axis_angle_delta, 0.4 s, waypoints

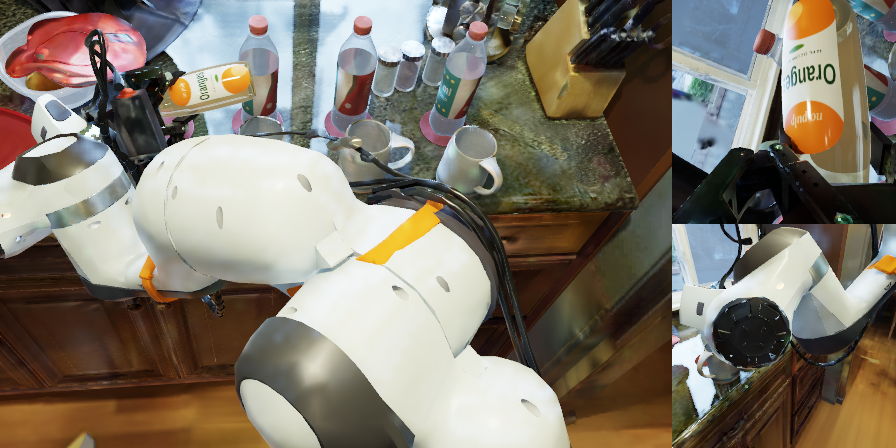R 606 394 405, 87 -43 -23, -38 -29 -88, 55. Camera -27 197 1091, 54 -4 -84, 7 -99 9

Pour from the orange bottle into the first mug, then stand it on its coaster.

position: 1.3 1.9 2.5; rotation: 0.97 0.24 -0.06 20.1; gripper: 1.4
